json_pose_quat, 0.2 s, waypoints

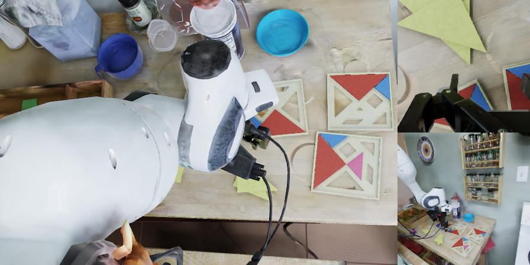R 380 -83 38, -3 0 -100, 38 93 -1, 77. Camera 144 -205 856, 28 24 -93, 7 -97 -23
{"arm": {"position": [0.380, -0.083, 0.038], "rotation": [0.016, -0.192, -0.981, 0.001], "gripper": 0.077}}

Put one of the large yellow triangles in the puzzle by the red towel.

{"arm": {"position": [0.356, -0.025, 0.038], "rotation": [0.001, -0.318, -0.948, 0.001]}}
